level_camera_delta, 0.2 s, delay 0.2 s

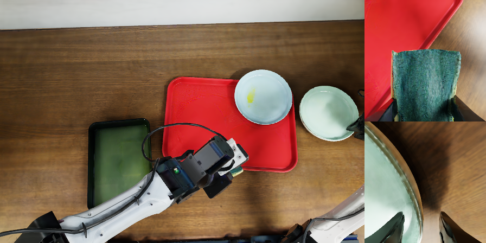R 533 874 308, -27 95 14, 73 30 -61, 32. L 107 765 161, 52 83 23, 54 -11 -83, 39. Camera 898, 0 93 36, 100 0 0

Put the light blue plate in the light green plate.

R504414516507492495501 L500500500500500500489
